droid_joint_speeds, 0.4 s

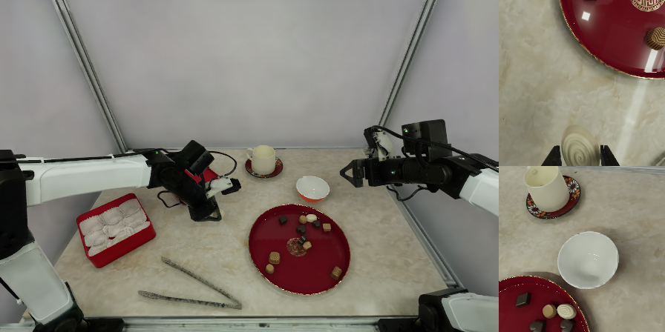R joints 11 63 54 -30 -14 2, 323 -293 237, 69 38 -62, 35 -92 -17, 90. L joints -44 97 72 -40 11 22, 269 97 128, 16 -43 -89, -93 -36 0, 28. Camera -166 0 666, 77 0 -64, 0 -100 -1

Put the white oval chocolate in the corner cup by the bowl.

[0.00, 0.00, 0.00, 0.00, 0.00, 0.00, 0.00, 0.86, -0.32, -0.27, -0.39, 0.38, 1.01, 0.73]
